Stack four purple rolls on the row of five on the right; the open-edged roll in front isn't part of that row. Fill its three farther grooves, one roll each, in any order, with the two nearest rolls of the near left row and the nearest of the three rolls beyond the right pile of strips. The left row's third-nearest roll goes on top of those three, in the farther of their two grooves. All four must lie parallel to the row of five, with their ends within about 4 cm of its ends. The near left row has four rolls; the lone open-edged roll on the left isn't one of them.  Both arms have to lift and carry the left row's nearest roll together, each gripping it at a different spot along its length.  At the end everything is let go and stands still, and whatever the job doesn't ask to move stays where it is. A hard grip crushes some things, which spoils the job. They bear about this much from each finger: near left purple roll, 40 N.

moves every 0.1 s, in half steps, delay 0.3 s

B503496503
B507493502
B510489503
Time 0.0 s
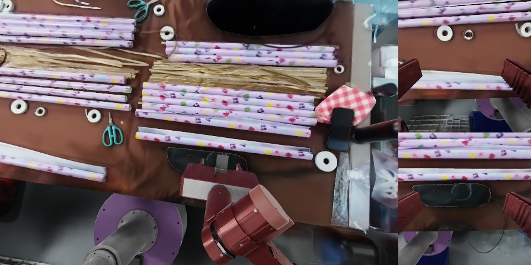C581 R503646251506595532599499486092e566586167 L302645279503595531599502484092e243641242 E500543

B513487503
B513485503
B514485503
B514485503
B514485503
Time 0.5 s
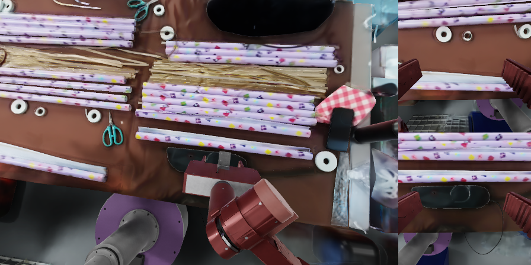C581 R506646253505595532599499487092e569586169 L304645280503595531599502485092e245641243 E500543

B514485502
B513485502
B513485503
B513485503
B514485503
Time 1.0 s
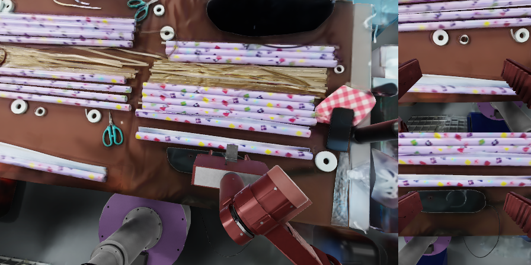C581 R510646257505595532599499487092e573586174 L309645283503595531599502485092e250641246 E500543

B514485503
B514485503
B514486502
B514486503
B514486503
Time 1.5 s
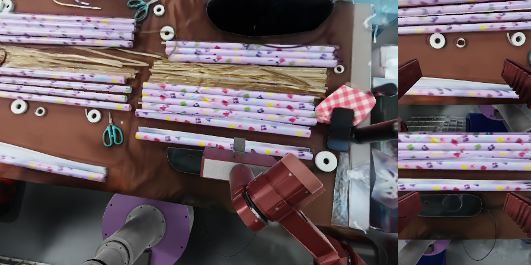C581 R514646262505595532599499488092e578586178 L313645286503595531599502486092e254641248 E500543

B514485503
B514485503
B514485503
B514485503
B514485502
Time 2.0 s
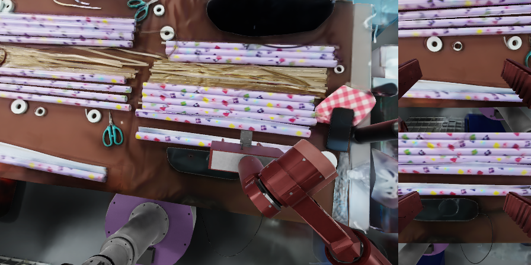C581 R519646266505595532599499488092e583586183 L317645289502595531599502487092e258641251 E500543

B513485502
B513485503
B513485503
B514485503
B514485503
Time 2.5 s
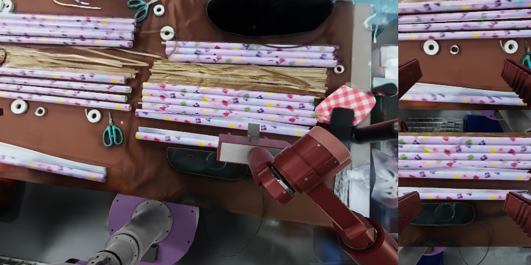C581 R523646270505595532599499489092e588586188 L321645292502595531599502487092e263641254 E500543

B514485503
B514485502
B514485502
B514485503
B514485503
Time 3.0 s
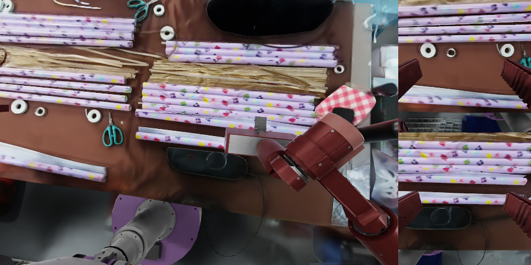C581 R527646274505595532599499490092e593586192 L326645295502595531599502488092e267641256 E500543

B514485503
B514485503
B514485503
B513485502
B513485503
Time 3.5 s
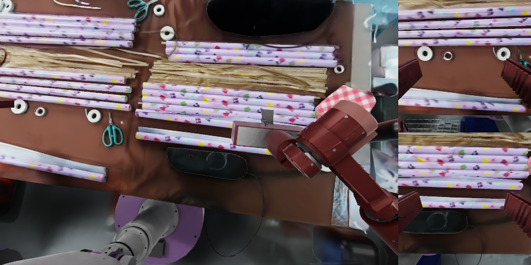C581 R532646279504595532600499490092e598586197 L330645299502595531599502488092e272641259 E500543

B513485503
B514485503
B514485503
B514485502
B514485502
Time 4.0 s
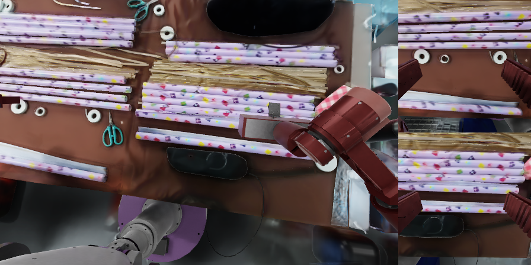C581 R536646283504595532600499491092e602586202 L334645302502595531599502489092e276641262 E500543

B514485503
B514486503
B514486503
B514485503
B513485503
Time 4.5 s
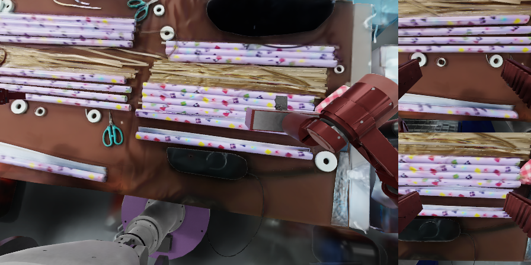C581 R540646288504595532600499491092e607586206 L338645305501595531599502489092e281641265 E500543

B513485503
B513485503
B514485502
B514485502
B514485502
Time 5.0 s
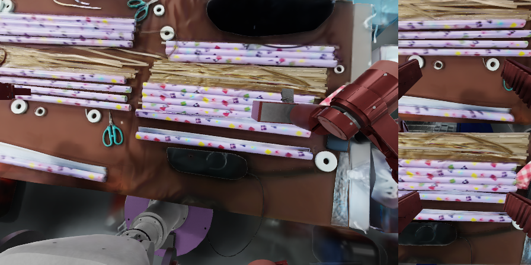C581 R544646292504595532600499492092e612586211 L342645308501595531599502490092e285641268 E500543

B514485503
B510489502
B507492502
B504496501
hold
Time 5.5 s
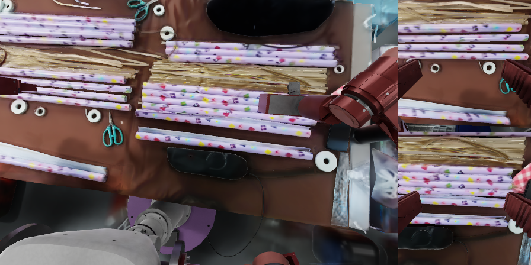C581 R549646296504595532600499492092e616586215 L346645311501595531600502491092e289641270 E500543

hold
hold
hold
R500500500499456484460 L500500500499544514460
R500500500498412470460 L500500500500590528460
R500500500495404468463 L498500500501600532463e458458481
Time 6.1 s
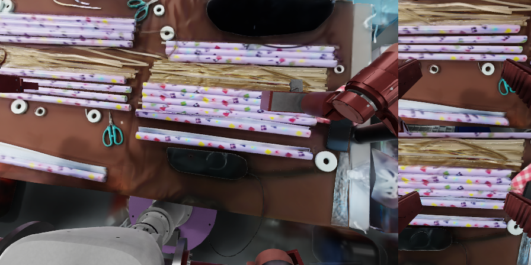C581 R549646297504595532600499493092e617586217 L347645312501595531600502491092e289640271 E500543

R500500500495404466477 L498500500501598532478e456452479
R498500500497404466491 L496498500503598532491
R500500500497404466500 L498498500501600532500
R500500500495404466500 L498498500501598532500
R500500502495402466500e498488496 L500500500501600532500e481474489
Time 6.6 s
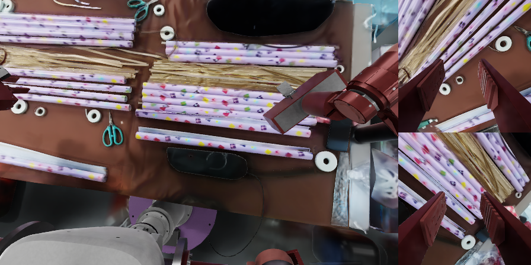C581 R549645297503594533563472572036e617586217 L347646312501595530548526416036e283634268 E500543

R500500500499446482500e500488494 L500500500501554518500e483478489
R500500500500490498500 L498498500500510504500
hold
hold
hold
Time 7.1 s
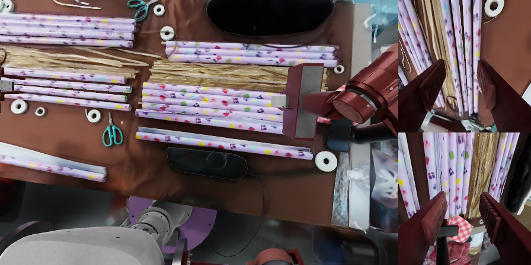C581 R549646297504594533503467594036e617585217 L347646312501595530484530406035e280630266 E500543

R498500504e496498506
R495500518e491496519
R491500539496500502500e485494535
R486504555492500503500e476492554
R479508570492500503500e467494569
R470516583490498505500e458498578
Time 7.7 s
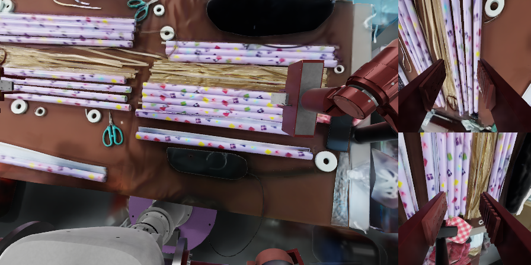C581 R549645301503595532504468595036e615585221 L347646312501595530484530406035e280630266 E500543

R463522593488498505500e449502588
R458532598488500505500e439506593
R448540598488500505500e431514594
R442550597489498507500e423522594
R437560591489498507500e419530589
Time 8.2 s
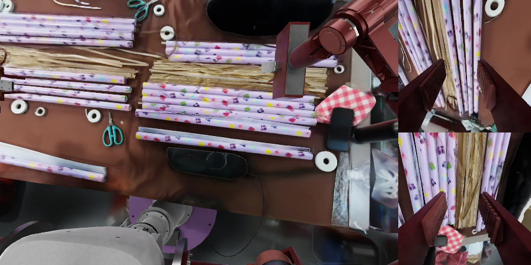C581 R541649324499597523504477597036e603585240 L347646312501595530484530406035e280630266 E500543

R433568586487500507500e411536587
R430572574487500507500e408540578
R429576564489500507500e409542567
R430580552489500507500e410546557
R433578539490500505500e413546547
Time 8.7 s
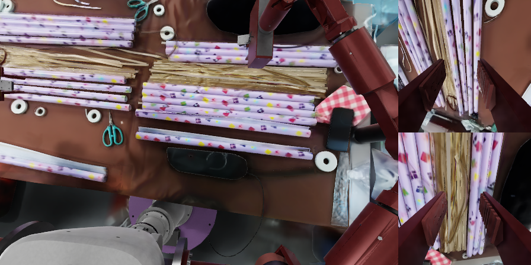C581 R526665348493599512505488599036e582592262 L346646312501595530484530406035e280630266 E500543

R438572529490500505500e421542538
R445564520492500505500e428538530
R457554513494500504500e443530521
R468538507494500502500e457522513
R482522503e473514508
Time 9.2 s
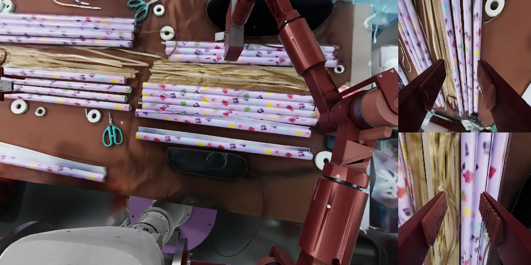C581 R509684359488599504506497600036e561602275 L346646312501595530484530406035e280630266 E500543

R492508501e490504503
hold
hold
hold
hold
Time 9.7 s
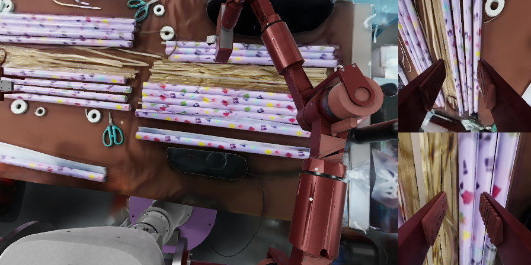C581 R504689360486599501506499600036e554606277 L346646312501595530484530406035e280630266 E500543

R500510498
R500522496
R500526496
R500526496
R500526496
R502526496
R502526498
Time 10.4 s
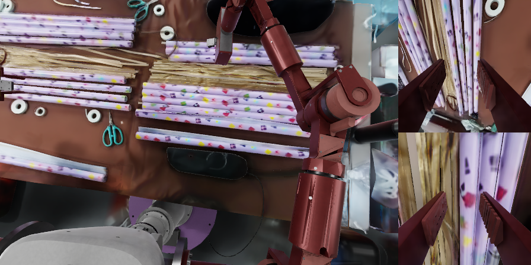C581 R504694359486599501505499600036e554608277 L346646312501595530484530406035e280630266 E500543

R502524498
R510520497
R516516499
R520512500
R520512498
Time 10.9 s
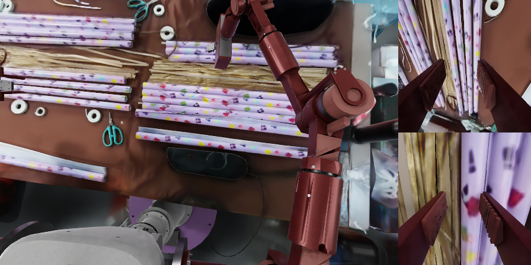C581 R504700359486599502506499600036e555611277 L346646312501595530484530406035e280630266 E500543

R518514495
R515516493
R512512495500502500493
R504502500500502500493
R502500500500500500487
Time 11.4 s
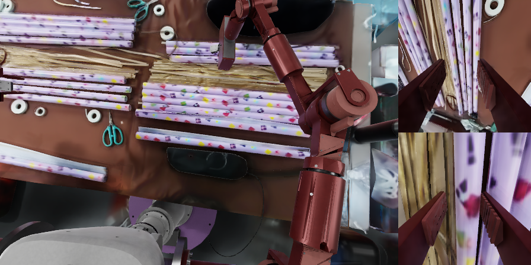C581 R508704358486599502505499600035e557612277 L346646311500595530484530406035e280630265 E500543

R502500498500500500487
R502500498500500500487
R500500500500500500487
R500500500500500500487
R500500500500500500493
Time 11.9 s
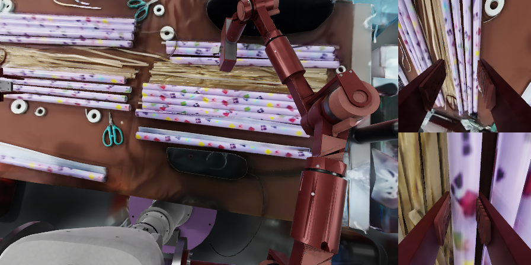C581 R508704358486599502505499600023e559613276 L346646311500595530484530406035e280630266 E500543

R502500500500500500493
R500488498500500500493
R500476500
R502472500
R502482502
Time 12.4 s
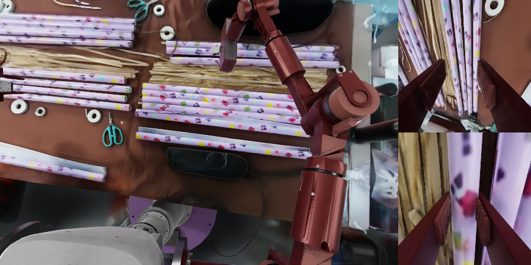C581 R508704358486599502505499600023e559613276 L346646311500595530484530406035e280630266 E500543

R500480502
R500474500
R500470502
R500470502
R500472500
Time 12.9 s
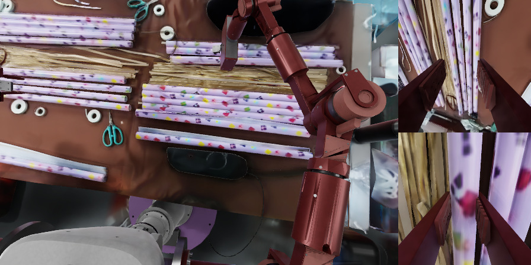C581 R509698357487599501505499600023e559610276 L346646311500595530484530406035e280630266 E500543

R500472502
R500470502
R498476500
R500488500
R500496502
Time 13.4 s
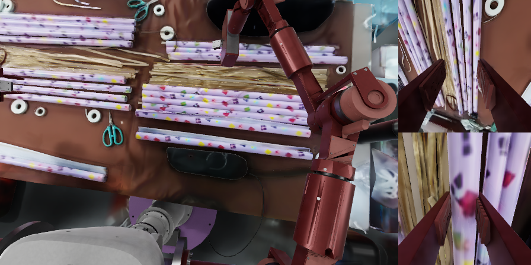C581 R509691358487599501505499600023e560607276 L346646311500595530484530406035e280630266 E500543

hold
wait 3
R494498494e500500500
R472500478500502500490e506500498
R449502456498502498490e510500497
R435502437e512502495
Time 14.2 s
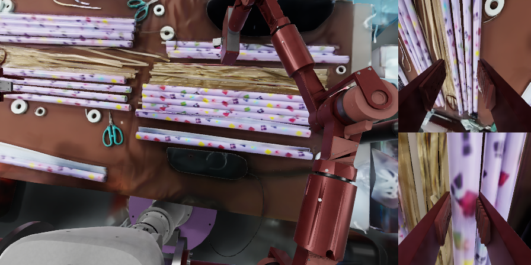C581 R509690357486599501506499600023e561606276 L346646311500595530484530406035e280630266 E500543

R428500423500502498490e519502493
R425500411e521502492
R431500407502502500490e519502493
R445498412e519500493
R461498429e514500495
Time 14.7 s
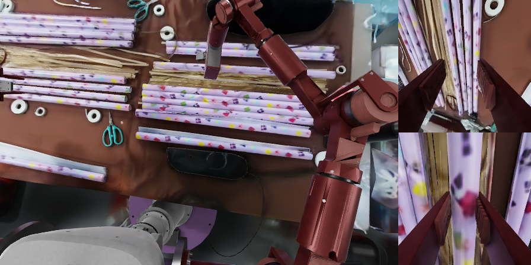C581 R491689339488599500508501600023e564606275 L346646311500595530484530406035e280630266 E500543

R477498456500502500490e508500497
R493500483e504500498
hold
hold
hold
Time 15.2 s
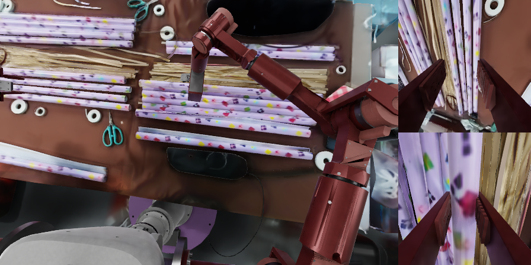C581 R482689324487599501510500599023e567606274 L346646311500595530484530406035e280630266 E500543

hold
R500508498
R500518496
R500522496
R500520496
R500518498
R500518498
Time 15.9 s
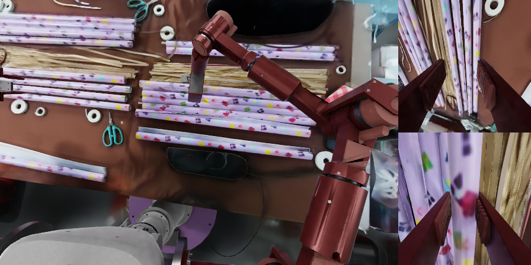C581 R481692324487599502510500599023e567607273 L346646311500595530484530406035e280630266 E500543

R500518500
R500516500
R502510500500500500514
R500504500500500500512
hold
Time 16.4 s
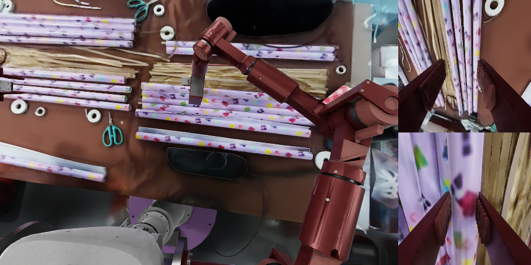C581 R482696323487599502510500599023e567609274 L346646311500595530484530406035e280630266 E500543

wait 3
R500488500
R500476500
R502472500
R500472500
R500476500
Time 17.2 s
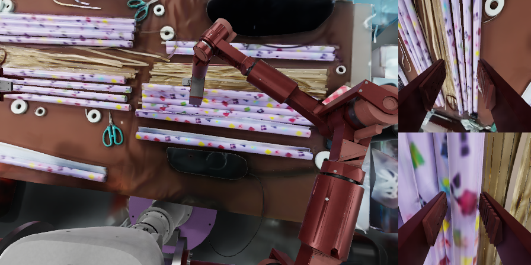C581 R482696323488599502510500599035e567609273 L346646311500595530484530406035e280630266 E500543

R500476500
R500474500
R500470500
R500478500
R500478500
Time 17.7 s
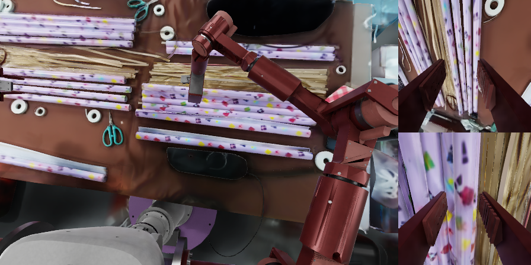C581 R482689323488599502510500599035e567606273 L346646311500595530484530406035e280630266 E500543

R500474500
R500476502
R500490500
hold
hold
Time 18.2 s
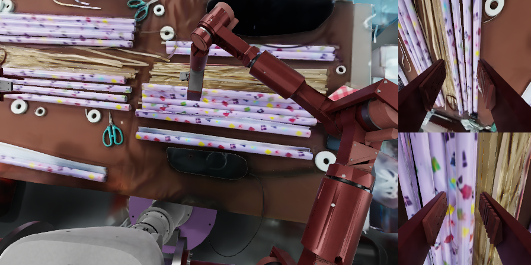C581 R481683323488599502510500600035e567603273 L346646311500595530484530406035e280630266 E500543

hold
L496504502e496498496
L487514509492502501500e489494491
L471530518484504503500e481488483
L456544527480506504500e472482472
L438556533476506500500e463478463
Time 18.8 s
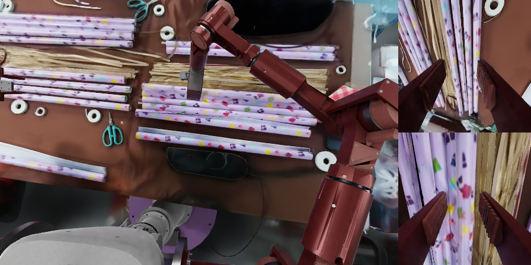C581 R482682323488599502510500599035e567602273 L345647312500596528483528405035e278629264 E500543

L419566536474504496500e460476455
L400572536475500494500e458476451
L382576533477498492500e458474445
L370576528483496487500e462476443
L353578519487490487500e461480439
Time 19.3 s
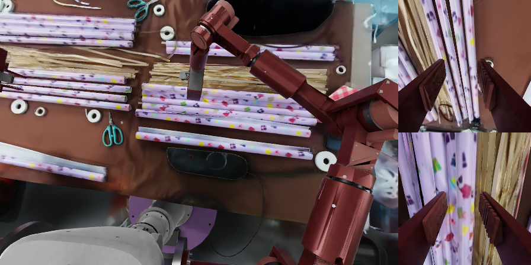C581 R482682323487599502510500599035e567602273 L327663321503600507477507403035e270624255 E500543

L344576510491488487500e467484440
L346570500495488488500e472486444
L357560489499488492500e476490450
L377548485502488494500e481492457
L405536485502490496500e488494469
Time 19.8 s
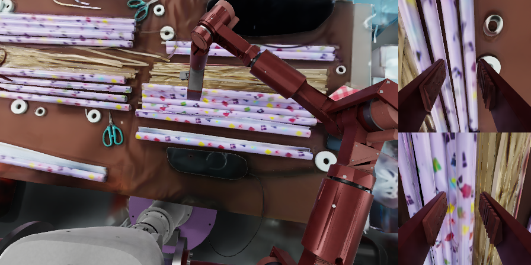C581 R482682323487599502510500599035e567602273 L289683325514599496483498401035e261620241 E500543

L443520490502494498500e493498483
L480506496e497500492
hold
hold
hold
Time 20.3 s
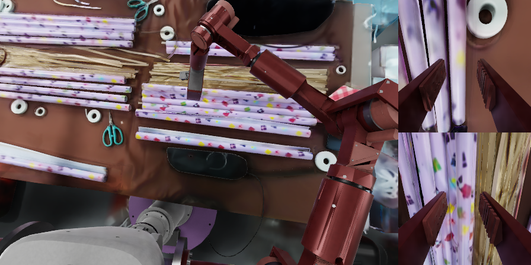C581 R482682323487599502510500599035e566602273 L268691322517598499490500400035e257618233 E500543

hold
R482502503e488502505
R430508507502500504500e451506518
R362514509503500510500e406510531
R305518501503498514500e364514535
R266520483503498516500e336518529
R250520462501498518500e323520514
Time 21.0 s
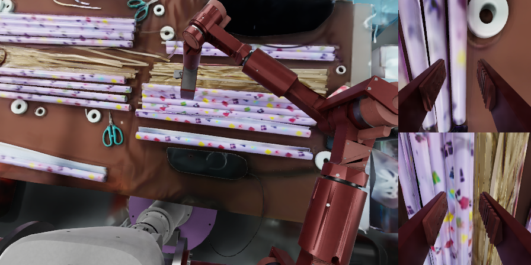C581 R468683325484599504512498599035e555603275 L269691323517598499490500401035e257618233 E500543

R257516443501498518500e327518498
R284512433501498516500e344516484
R332506435499496512500e378512478
R400502456498498506500e424508482
R460500481e471502492
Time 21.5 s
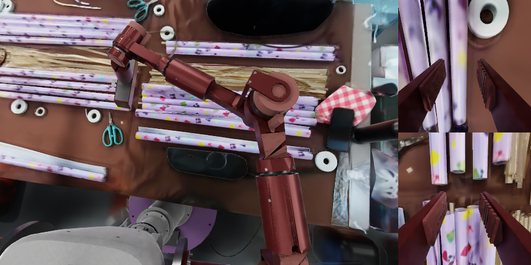C581 R407687315469595505511499599035e519607279 L269691323517598499490500401035e258618234 E500543

R492500497
hold
hold
hold
hold
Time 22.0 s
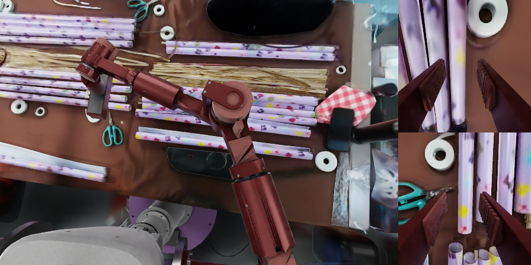C581 R394688310466594504510500599035e505609276 L268691322517598499490500401035e257618233 E500543

R502512500 L500508502
R502524498 L500516502
R500518498 L500512500
R500518500 L500510500
R500524500 L500514502500502500500
R500518498e504526500 L500510502
R500518498500502500500e504528500 L500512502
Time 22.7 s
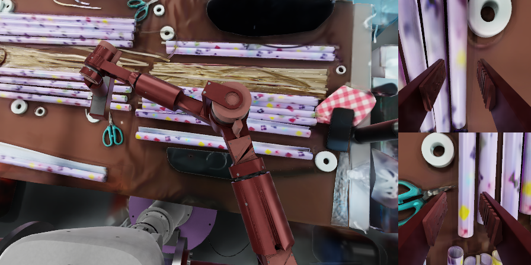C581 R394691309466594504511500599035e505611276 L268693323517598499490501401035e258618233 E500543

R500524498 L500516502
R500518500 L500510500
R500518500 L500514500
R500522500 L500524502
R500526498 L500526500
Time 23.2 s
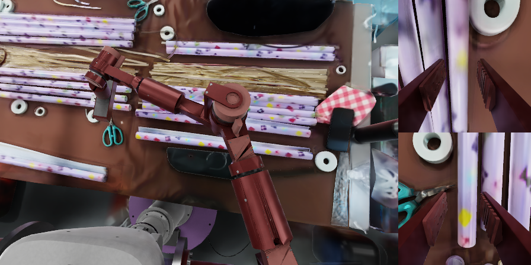C581 R394697309466594504511500599035e505616276 L268697323517598499489501401035e258619234 E500543

R500526500e502530498 L500526500
R500524500e502530498 L500524498
R500522498 L502520498
R500512500500500500495 L500510500500502500495
R500504500500500500495 L500504500500502500495
